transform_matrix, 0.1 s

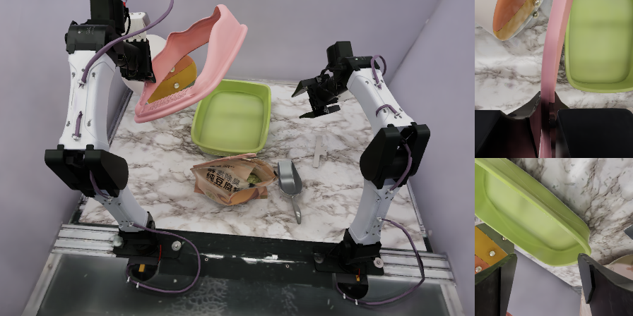R 442 -148 196, 35 28 -89, -81 -39 -44, 72. L 383 308 331, 69 -11 -72, -3 -99 13, 9. Camera -184 27 827, 54 3 -84, 7 -100 1
right matrix: 0.473 -0.807 0.354 0.442 -0.876 -0.390 0.283 -0.148 -0.090 -0.444 -0.891 0.196; gripper: 0.072
left matrix: 0.726 -0.030 0.687 0.383 0.066 -0.991 -0.113 0.308 0.684 0.128 -0.718 0.331; gripper: 0.009

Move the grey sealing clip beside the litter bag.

right matrix: 0.174 -0.964 0.201 0.412 -0.980 -0.150 0.130 -0.204 -0.095 -0.219 -0.971 0.174; gripper: 0.070
left matrix: 0.703 0.044 0.710 0.353 0.145 -0.986 -0.083 0.360 0.696 0.162 -0.699 0.339; gripper: 0.000
